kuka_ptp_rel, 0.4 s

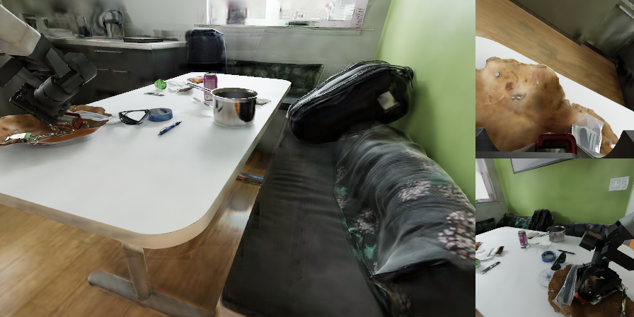R joints 27 120 75 -23 -62 -98, 336 318 58, -25 87 -43, 74 46 49, 48. Camera 190 -508 299, 68 55 -48, 65 -76 4

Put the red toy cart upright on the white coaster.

PTP_REL {A1 0.00, A2 -0.26, A3 -0.54, A4 1.08, A5 0.03, A6 0.71}
GRIP(3.0)
